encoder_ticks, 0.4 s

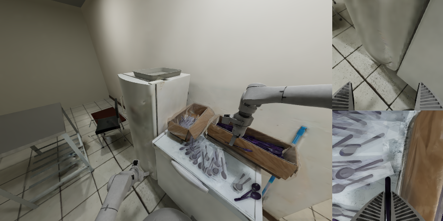R joints 60 -67 -124 -99 39 -67 50, 489 -433 139, -1 -7 -100, 74 -67 4, 8. L joints 68 -1 0 -103 1 55 0, 445 224 -177, 50 0 -87, 0 -100 0, 119. Base. Camera 58 25 663, 86 -1 -52, 0 -100 1
2730,1283,634,916,2492,1285,2622,8,2817,2040,2049,876,2055,2678,2046,119,0,0,2048

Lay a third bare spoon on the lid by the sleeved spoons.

2794,1360,424,700,2623,1295,2517,4,2817,2040,2049,876,2055,2678,2046,119,0,0,2048
